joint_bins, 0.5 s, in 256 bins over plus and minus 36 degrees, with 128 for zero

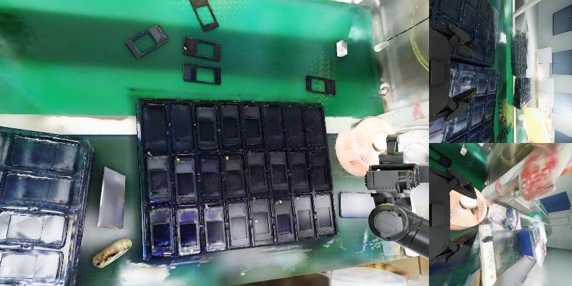R joints 65 -66 -12 -116 -103 -64 -73, 132 -707 125, -4 -82 -57, -97 17 -19, 92. L joints -6 20 33 -116 -25 56 -77, 482 448 219, 76 -30 -58, -37 -93 -1, 92. Camera 341 80 845, 3 -37 -93, -37 -87 33

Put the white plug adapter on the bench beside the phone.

35 151 145 205 178 211 189 255 128 128 128 128 128 128 128 255
